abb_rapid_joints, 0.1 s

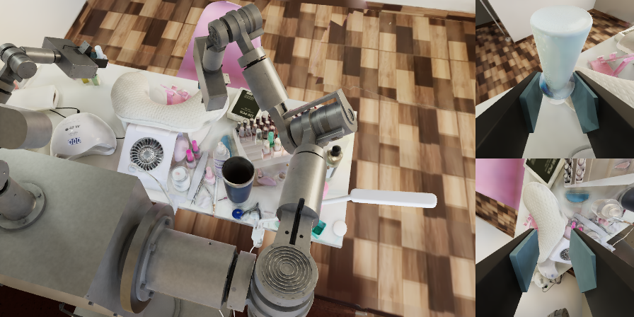R joints -14 88 47 -69 53 105 109, 481 -100 298, 24 24 -94, -83 -46 -32, 32. L joints -118 -82 114 -96 -21 68 4, 616 306 184, 68 -36 -64, -50 -86 -5, 30. Camera -119 -345 1049, 49 13 -86, 25 -97 0
T_ROB_R: MoveAbsJ [-13.8,88.4,47.3,-68.5,52.6,105.1,108.6], vmax, fine, tool0;
T_ROB_R: g_MoveTo 31.6;
T_ROB_L: MoveAbsJ [-118.3,-81.6,114.0,-95.6,-20.8,67.7,3.6], vmax, fine, tool0;
T_ROB_L: g_MoveTo 30.2;

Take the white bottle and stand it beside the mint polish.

T_ROB_L: MoveAbsJ [-119.1,-80.6,110.5,-86.4,-23.3,61.0,5.8], vmax, fine, tool0;
T_ROB_L: g_MoveTo 19.2;
